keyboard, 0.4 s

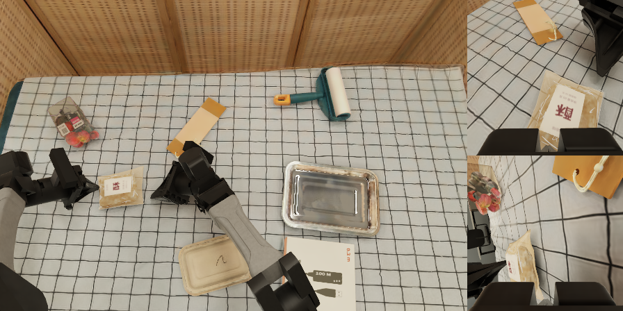R -216 844 216, -79 56 23, 55 83 -14, 0. L -375 837 237, 65 64 40, 52 0 -85, 0. Camera 871, -1 93 37, 100 1 0

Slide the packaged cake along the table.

R> a4 f4 w2 e2 L> f11 s3
